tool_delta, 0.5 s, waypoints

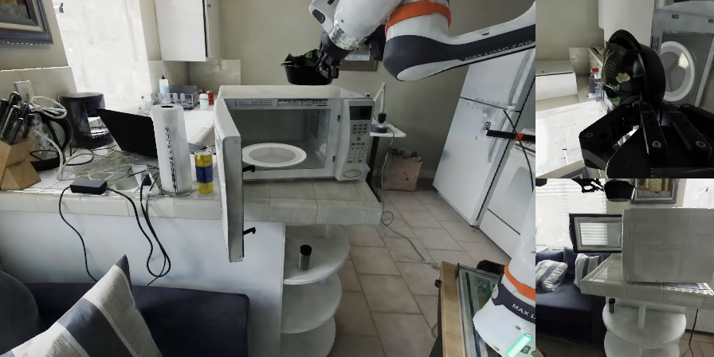R 141 29 807, -13 46 88, 9 89 -45, 10. Camera 440, 1 41 91, 100 -2 0

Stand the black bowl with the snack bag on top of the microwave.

R490436645500499500491
